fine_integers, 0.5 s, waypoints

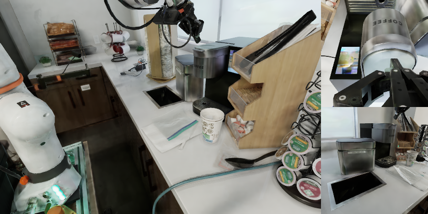R 651 61 365, 54 5 -84, -10 99 0, 0. Camera 201 -553 482, 33 80 -49, 90 -43 -8
65074,6114,36461,-1300,25697,378,38

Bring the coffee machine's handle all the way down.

62228,5802,37723,-1307,26166,394,4374
